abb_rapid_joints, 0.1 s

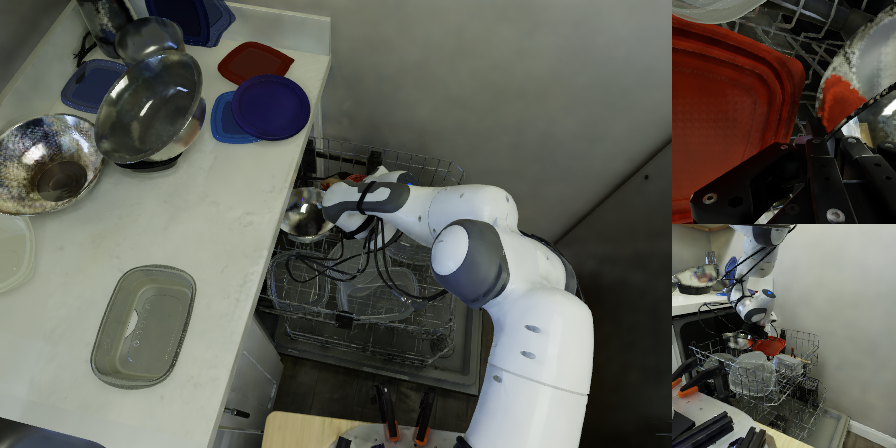R joints -10 71 33 -92 14 177 -31, 680 263 -241, 27 50 -83, -32 85 41, 7. Camera 88 197 825, 45 5 -89, 11 -99 0
MoveAbsJ [-10.3,70.8,32.6,-92.5,14.1,177.2,-31.1], vmax, fine, tool0;
g_MoveTo 7.0;

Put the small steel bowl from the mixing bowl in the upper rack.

MoveAbsJ [-9.8,71.2,32.0,-92.5,14.1,178.6,-30.9], vmax, fine, tool0;
g_MoveTo 2.6;
